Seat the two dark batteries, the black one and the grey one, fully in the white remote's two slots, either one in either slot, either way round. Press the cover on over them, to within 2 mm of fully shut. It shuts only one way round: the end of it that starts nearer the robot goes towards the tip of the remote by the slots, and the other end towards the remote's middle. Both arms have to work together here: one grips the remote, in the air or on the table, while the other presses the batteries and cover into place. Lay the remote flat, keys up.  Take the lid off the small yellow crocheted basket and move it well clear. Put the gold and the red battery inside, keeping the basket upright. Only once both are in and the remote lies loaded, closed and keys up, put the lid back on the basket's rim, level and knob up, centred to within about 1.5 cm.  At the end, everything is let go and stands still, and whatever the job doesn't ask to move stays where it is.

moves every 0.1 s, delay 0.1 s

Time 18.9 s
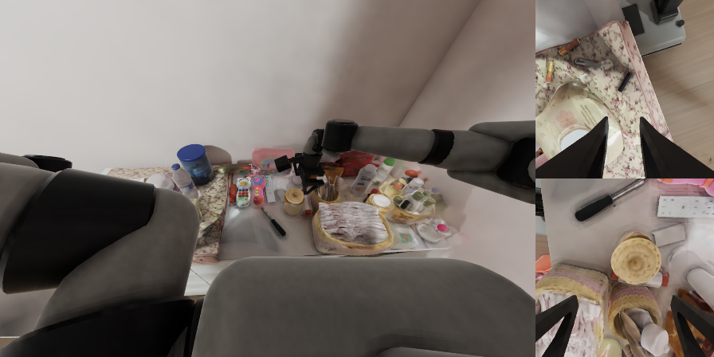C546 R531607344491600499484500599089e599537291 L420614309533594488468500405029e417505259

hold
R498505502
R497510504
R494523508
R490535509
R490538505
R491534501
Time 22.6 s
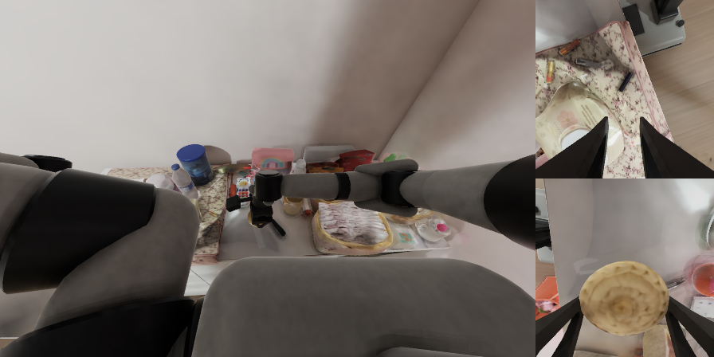C546 R490633324490600498484500599075e570564302 L420614309533594488468500405029e417505259

R490532495
R497532499
R499523501
R499517501
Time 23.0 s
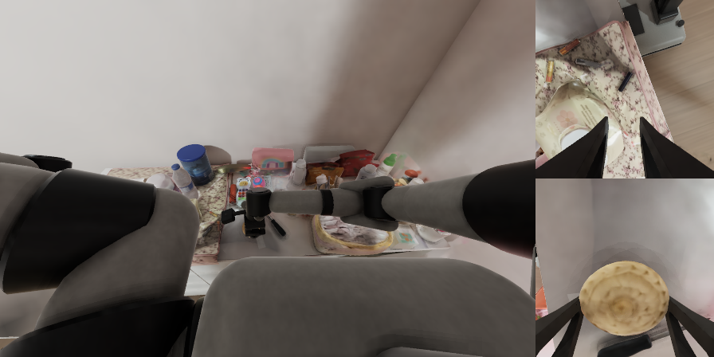C546 R487646322491600498485501599075e565573300 L420614309533594488468500405029e417505259

R498512501
R499510501
R499504501e496497501
Re497495503
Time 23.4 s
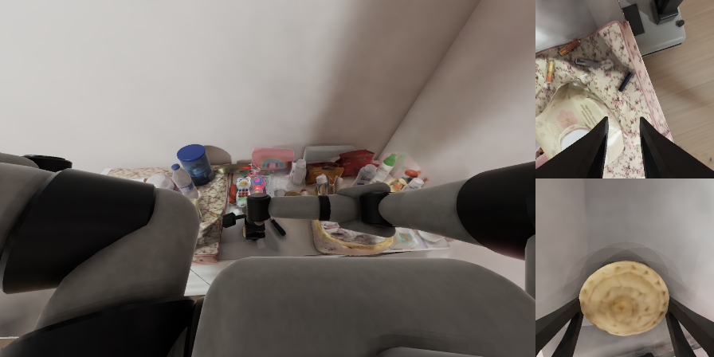C546 R486651322490599499485500599075e564575298 L420614309533594488468500405029e417505259

R502500500499499498516
R503500501500500498516
R503500500500500499513
R501498501
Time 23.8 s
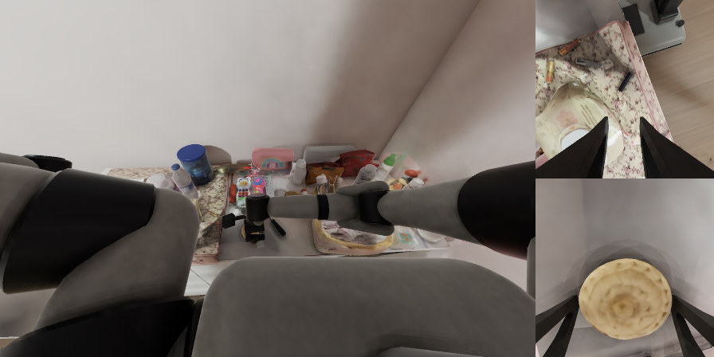C546 R486652322491600499485500599088e563575299 L420614309533594488468500405029e417505259

hold
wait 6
R500493499
R500488500
R499474500
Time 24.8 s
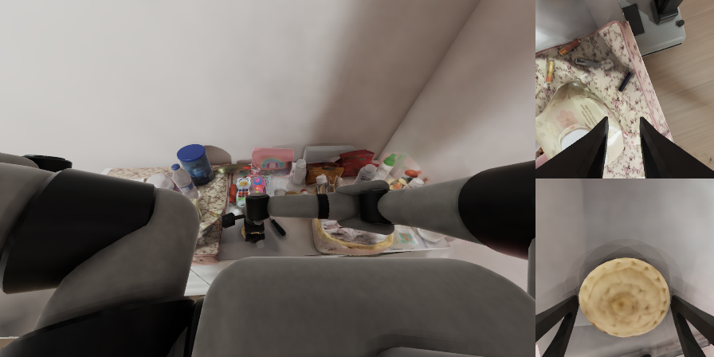C546 R486651322490600499484499599089e563574299 L420614309533594488468500405029e417505259

R501465500
R490463505501507505460
R480468510502514510460
R469477511502521514460
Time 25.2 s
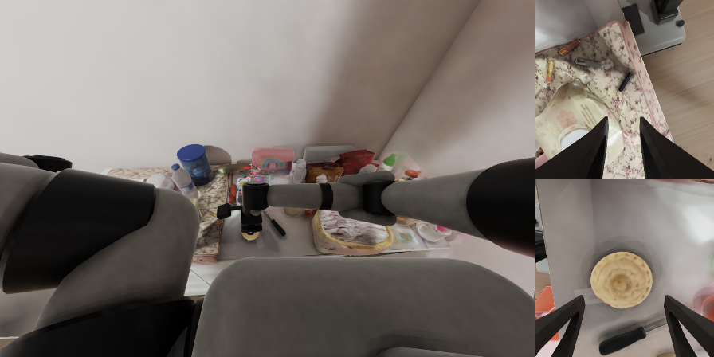C546 R483638324486599501491498600066e563572300 L420614309533594488468500405029e417505259

R461482507502524517475
R454483508503524519491
R455486508503523518500
R459497506500520516500
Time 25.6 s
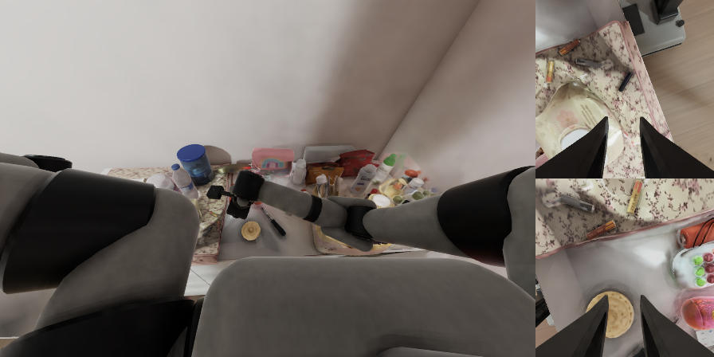C546 R469630330467593515524493597030e555586292 L420614309533594488468500405029e417505259

R462507506500518514500
R467517508501515511500
R469520507501513509500
R478516506500509506500
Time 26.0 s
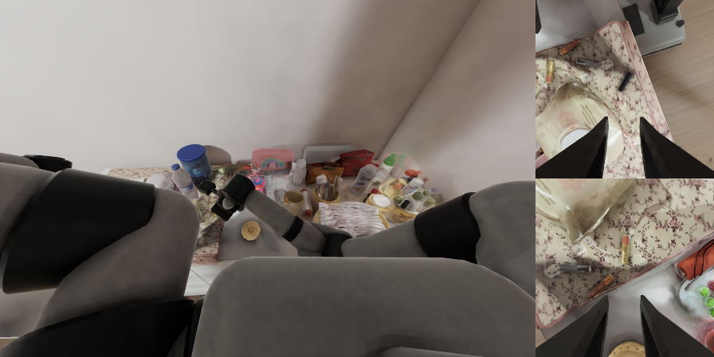C546 R455634334456586525546498589030e542598281 L420614309533594488468500405029e417505259

R485510504500506504500
R493502504501503502500
R498499503
R500499502
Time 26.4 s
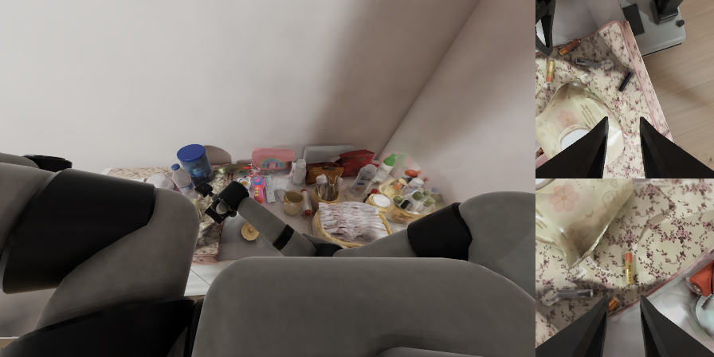C546 R450638335453584527552501585030e536600276 L420614309533594488468500405029e417505259

R500499502
R500499502
R500499502
hold
hold
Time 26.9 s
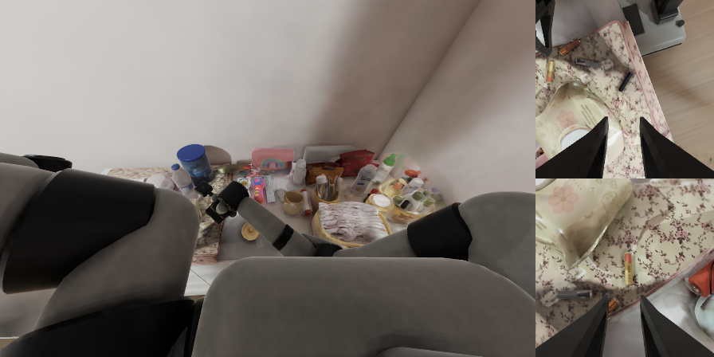C546 R450638335453584528552501585030e536600276 L420614309533594488468500405029e417505259

hold
R498509504500499500500
R496519508500497500500
R497521508500497499500
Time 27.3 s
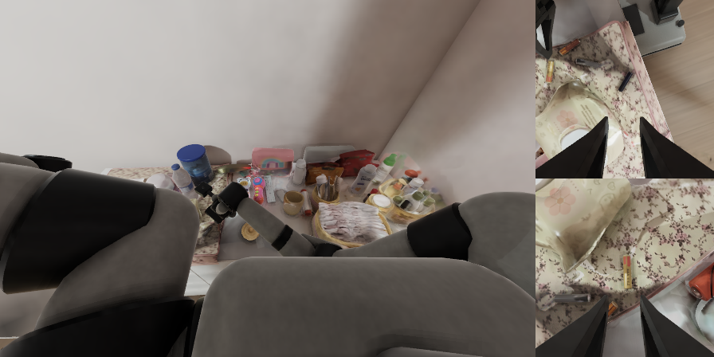C546 R449640336453584528552501586030e536600276 L420614309533594488468500405029e417505259

R496515507500497500500
R493508506
R494506505
R494505504
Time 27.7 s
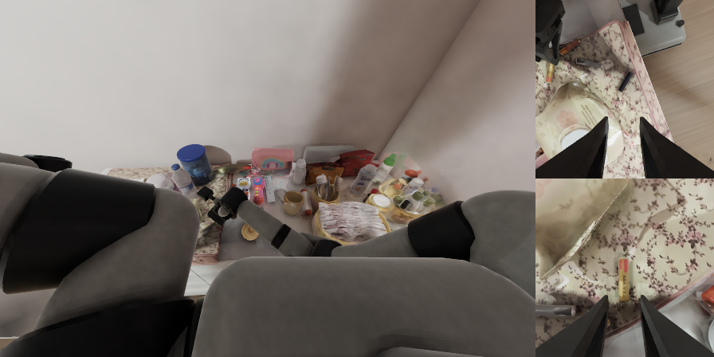C546 R448647338453584526550501587030e535599278 L420614309533594488468500405029e417505259

R494505503
R497502502
hold
hold
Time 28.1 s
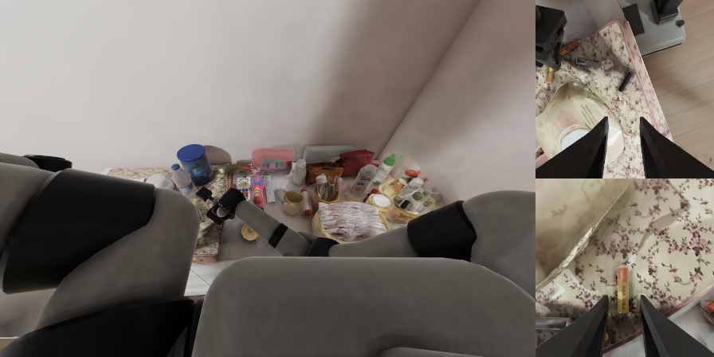C546 R446649339452584527549500587030e534598278 L420614309533594488468500405029e417505259

hold
R500500500500500500478
R500500500500500500478
R500500500500500500489
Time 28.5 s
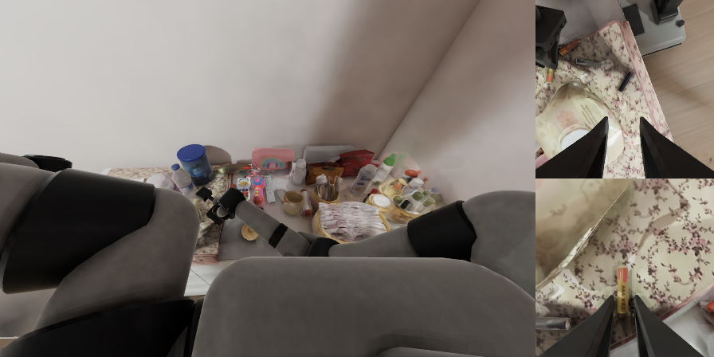C546 R446649339452584527549500587014e534598278 L420614309533594488468500405029e417505259

hold
hold
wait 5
R502484501
R505469502
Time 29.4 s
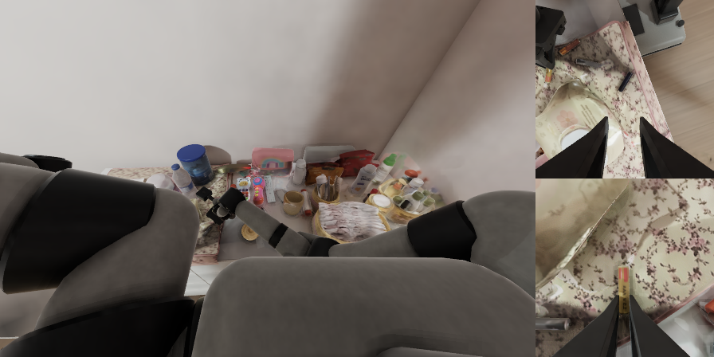C546 R446649339452584527550500587009e535597279 L420614309533594488468500405029e417505259

R523460507500495499500 L504501503502503500500
R540463508499489498500 L507502506503505500500
R559472511500487495500 L516506514506512500500
R565475512500487494500 L527509521507517499500
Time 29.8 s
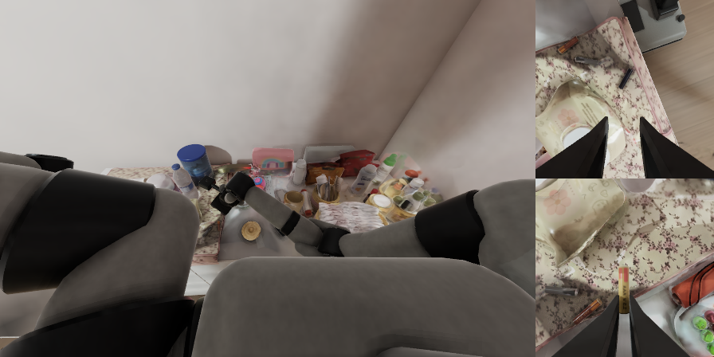C546 R455635341450584521540501592009e544594285 L420615311530595489463501407029e416506259

R566474512499487491500 L532513523508519499500
R565474512499488489500 L530516520507519500500
R566475511499488486500 L528518518504520499500
R566477510499488483500e546432523 L526518517502519499500
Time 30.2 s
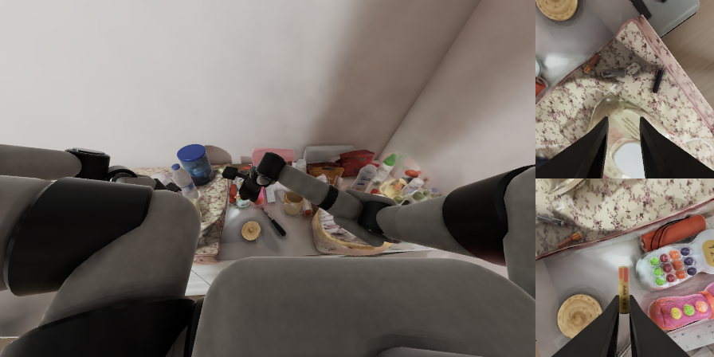C546 R480626345457590510523501597009e567580296 L431618321527596493439511422029e412515260

R567477509499489481500e539425517 L523520511499519498500
R566475511500489481500 L520521509496518498500
R566478510500490480500 L518523508495517498500
R566482509500490479500 L521526506494517496500
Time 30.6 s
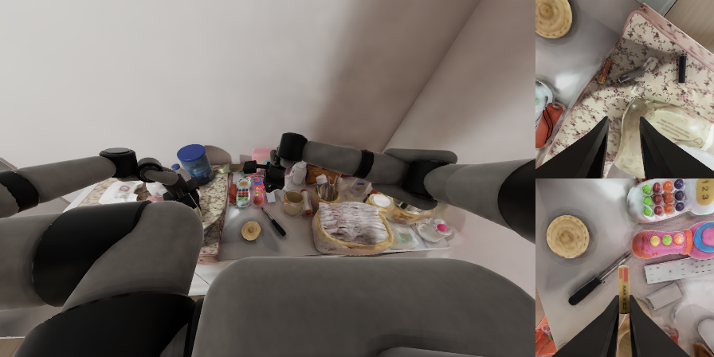C546 R504618347479598502506500600009e581554302 L438623327522596485420509441029e407540261

R561489507501492476500 L525523512495520495500e524561529
R556494507503493474500 L525512524498520497500e526529543
R538497504502495480500 L519503528500519499500
R521496502502496487500 L515506524499518499500
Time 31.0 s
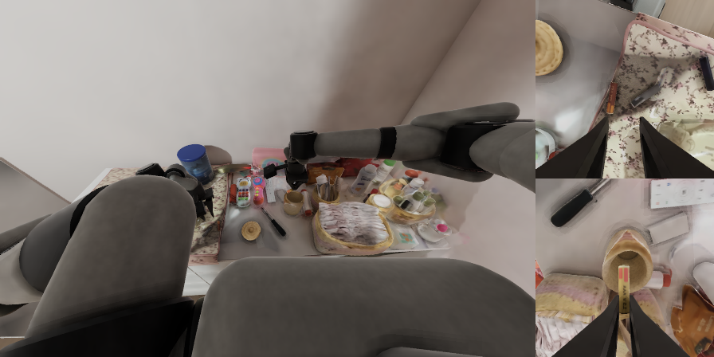C546 R529617348512599499496501600009e583535301 L446635329521593469408508462029e414565269

R506495502502497494500 L510505514499511499500
R501497500 L506497510501504500500
R499498500 L501496504
R499498500 L499498500
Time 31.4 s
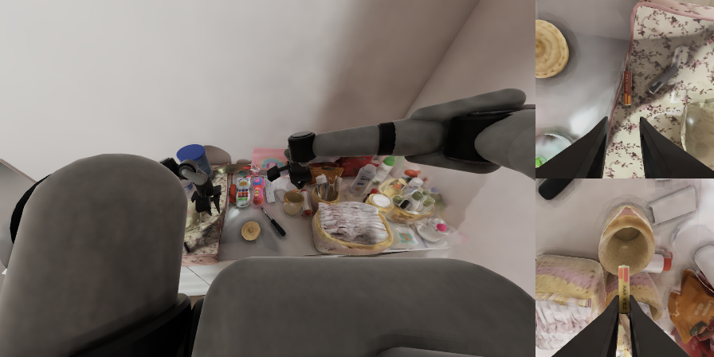C546 R532616349520598501493500600009e581531301 L450637333518592465404509474029e420565279

R499498499
L498500499
hold
hold
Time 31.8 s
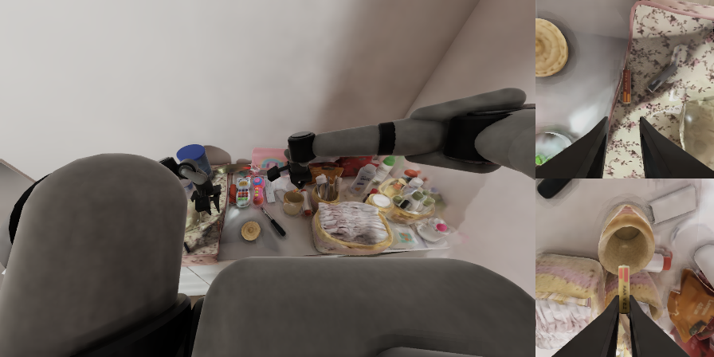C546 R532616349520598501493500600009e581532301 L450637333517592465404508474029e420565279

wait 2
R498511501 L500509496
R496524502 L501519492
R497531501 L504523490
R499530498 L507522489e501502499
R498525499 L509515494e501496502
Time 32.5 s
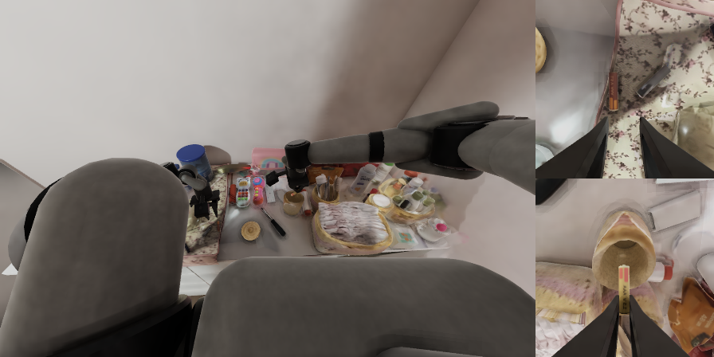C546 R531623349521598502492500600009e579537302 L448643331515593465404506474029e420567278

R497524500 L504508498
R498524499 L501505502
R499522499 L504508499
R499519499 L504507498e500493503
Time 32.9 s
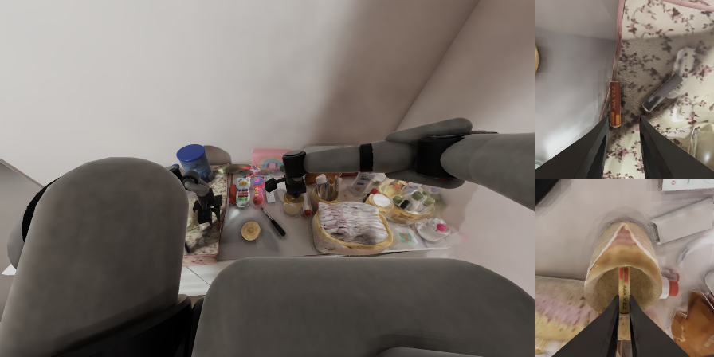C546 R530632349520598502492500600009e578543303 L448647329514593466403506475029e420567278

R499518499 L506504498e500490505
R500512499 L502498502
R500506499 L501499502
R500502500500500500507 L502500502500497499478
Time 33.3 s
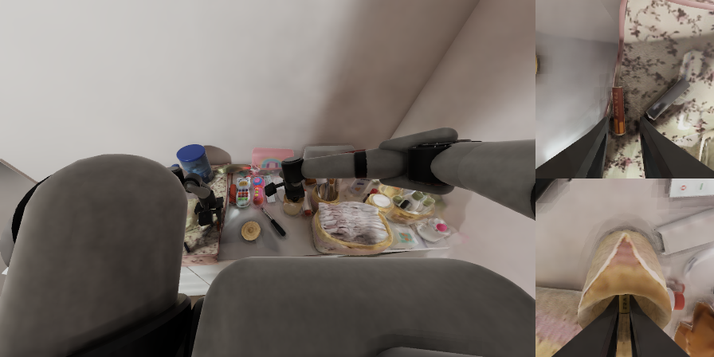C546 R530637349520598501492500600009e577546303 L450649328515593466403507476029e421566279

R501501501500500500507 L502500501500497499478
R501502501500501500505 L501499501500499499488
R501502500 L501498501
hold
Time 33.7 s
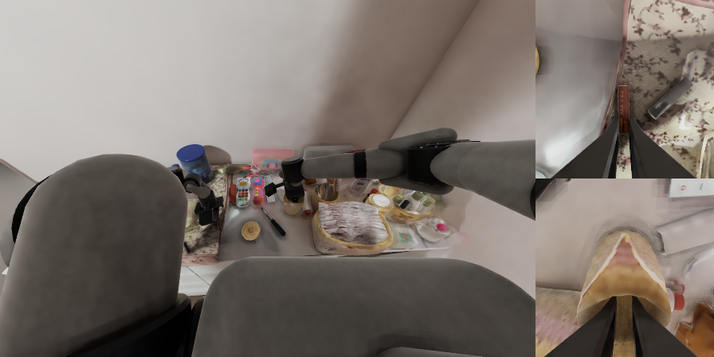C546 R530637349521598501493500600015e576546303 L450649329516593466404507474009e421566279

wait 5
R501487500
R501475500
R501464500 L502486500
R504461501 L503472500
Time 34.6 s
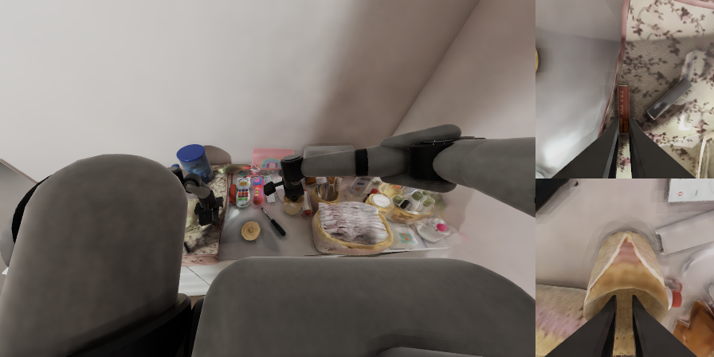C546 R529633349520598502491500600015e577544303 L450649328517592465404508474009e420565279

R507452501500500500500 L518463510507502504500
R508444500500498500500 L530463519513503508500e490469497
R524449502500489500540 L546464520516506508500e496475501
R538460501500480501540 L549467520516506508500
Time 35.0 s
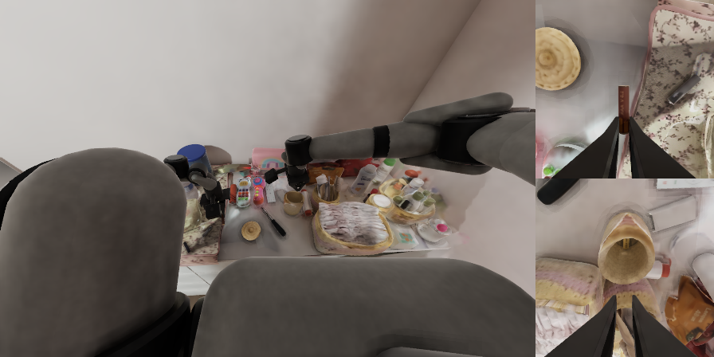C546 R530615349519598503487500599021e582531300 L460636331512596475403506478009e417557278

R557470498499475500527 L552468523517506507500
R564473498500472499507 L551471523517505507500
R564473499501471499500 L558474521516505504500
R562473498501471500500 L559475520515504503500e519502522
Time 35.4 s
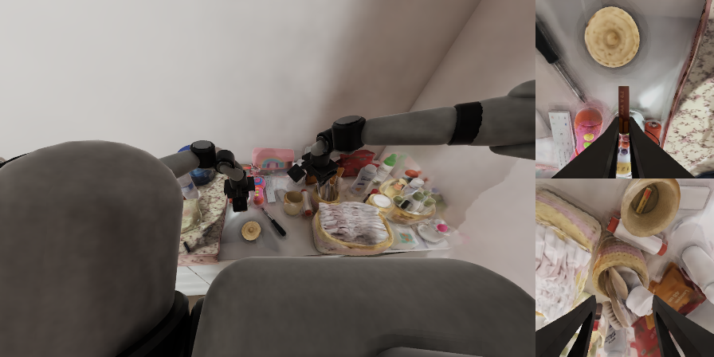C546 R548605348515599508449501586054e597518285 L481625339502600496401502486009e420555282

R558475499501473500500 L560476521515503503500e523500526
R556476500501475500500 L561473523516504502500
R542480502501482500500 L561475522515504501500
R529485501501489500500 L560479519514504501500
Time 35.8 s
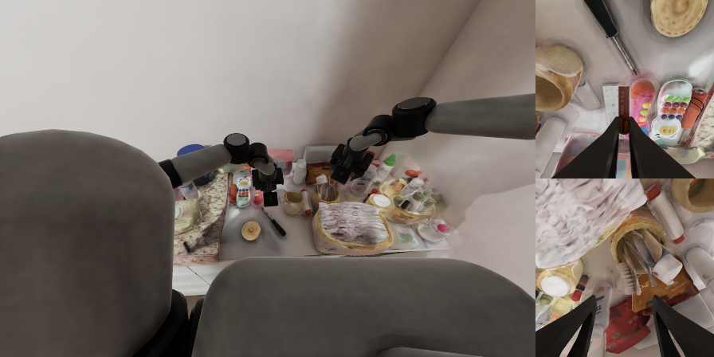C546 R566598346510599512421500562054e606512270 L501619346499599514400501491009e427557289

R512492500501495500500 L556490512512503501500e533497525
R505495501 L551496511510501501500e533493523
R503496501 L536496510508501500500
R503496501 L525495509506500500500
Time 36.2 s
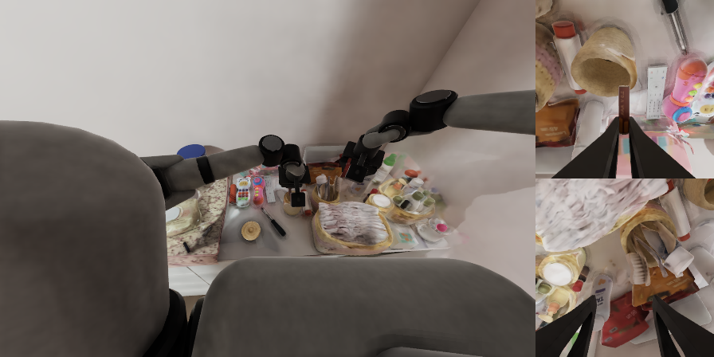C546 R572595346508599514415499553054e607511267 L524616350499595530400500497009e441559299

R503496501 L513497503503500500500
R503496501 L503499502e503491503
R503496501 L500498502e500490502
R501497501 L499497503
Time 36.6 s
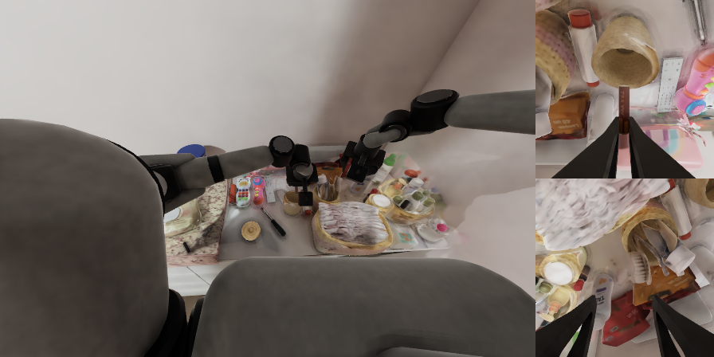C546 R572595346508599514416499554054e607510266 L529615352499594534400500497009e445559301

R501498501 L500498501
L500498501
hold
hold
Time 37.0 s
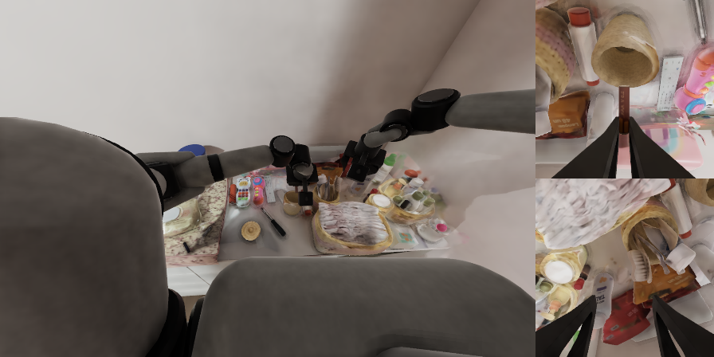C546 R573595346508599514416499554054e607510266 L529615352499594535400500497009e445558301

hold
L500498501
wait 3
L500512500500508500500
L500524501500516500500
L499529501500514501500
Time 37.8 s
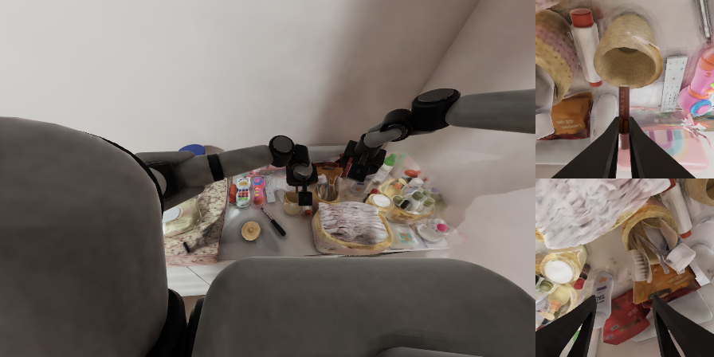C546 R573595346508599514416499554054e607510266 L529616352501594534400502499009e445557301

L499526499500508501500
L503524496500504500500
L503523495
L502522495
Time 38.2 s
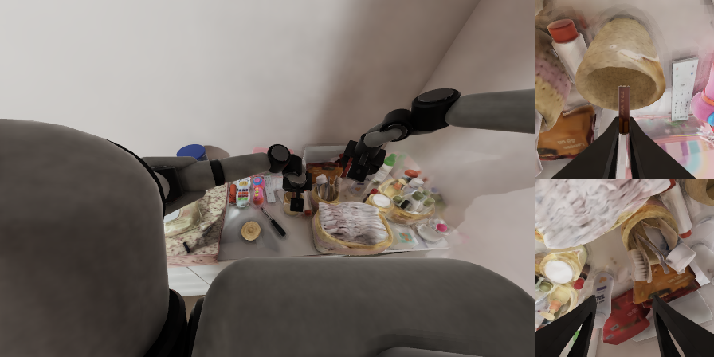C546 R573595346508599514416499554054e607510266 L528627354505593535401500512009e445560301

L502520496
L502518497
L502517497
L502510498
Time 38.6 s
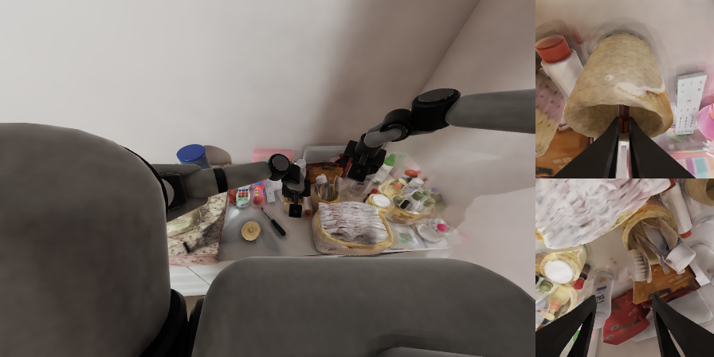C546 R573595346508599514416499554054e607510266 L528634353505594535401500513009e447564300

L502504498
L503500499500501500507
L502500499500501500507
L502500499500501500505
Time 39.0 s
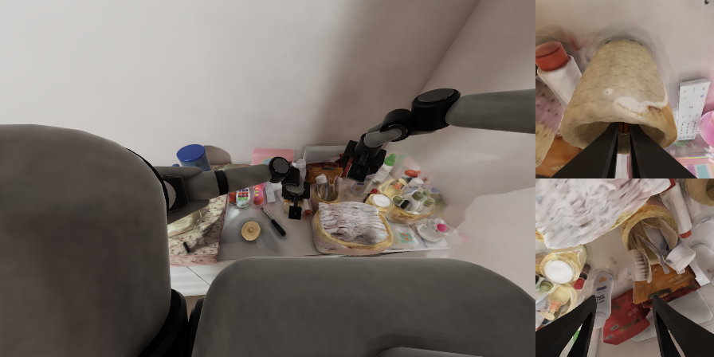C546 R573595346508599514416499554054e607510266 L528636353505594534401500513012e447565300

hold
hold
hold
hold
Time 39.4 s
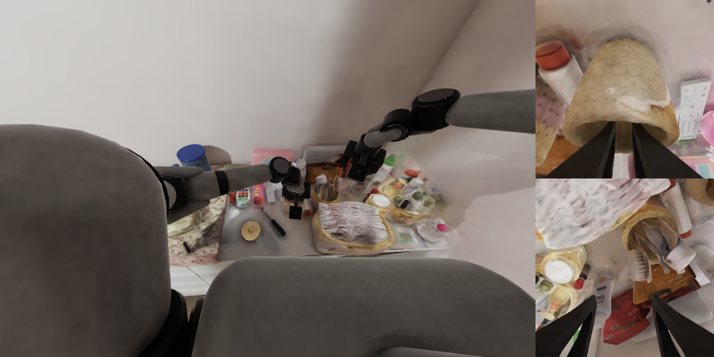C546 R573595346508599514416499554054e607510266 L529636353505594535401500513015e447564300

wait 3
L500486500
L500473500
L499461498
L496453503
L486452498501498501511
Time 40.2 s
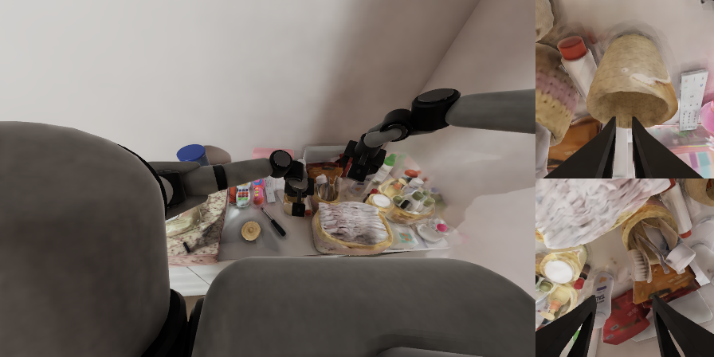C546 R573595346508599514416499554054e607510266 L530629351506594533401502514015e446562300

L480451492499496500511
R492500501500498500500 L460469485497490500506
R485500502501495500500 L443488483496484500500
R466503505502489499500 L432502477493482500500
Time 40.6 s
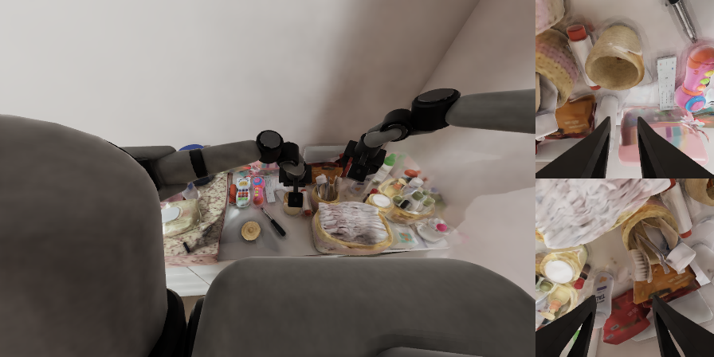C546 R573595346508599515415499553054e607510267 L521611347506594533400504507025e436552297

R448505506502483500500 L431507474491482500500
R433507506502479500500 L435504474492482498500
R433509506502480500500 L436503475493482498500e469462457
R434512505501480500500 L435504474493482498500e475458456
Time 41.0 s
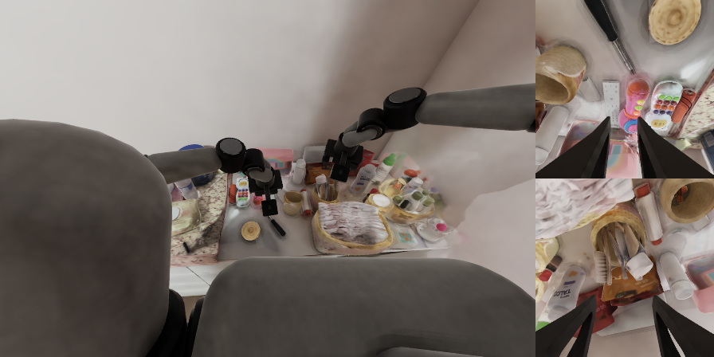C546 R555595351507597521406499535054e603513275 L496614338501597523402505483025e420543282

R434513506501480500500 L434503474493482499500
R438518510501482500500 L435499476494482499500
R441522511501483500500 L436499476494482499500
R443528511500485500500 L437501473493483499500
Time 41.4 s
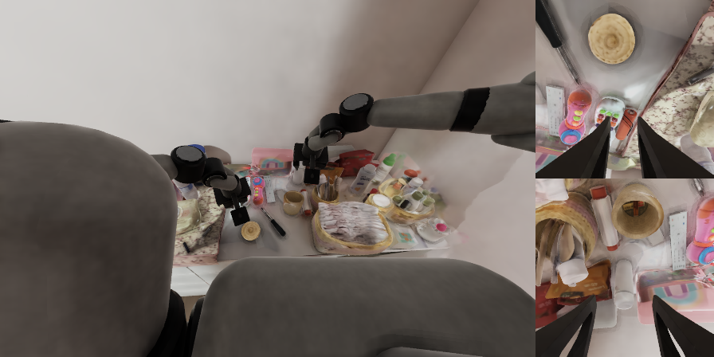C546 R532600356502597526401499511054e594519289 L471617328500599513408505460025e412529265

R443531512500486500500e466536534 L439502472493484499500
R446534513500488500500e464538530 L440508470494486499500
R449537512499489500500 L441513469495487499500
R462541511499491500500 L447520467496490500500
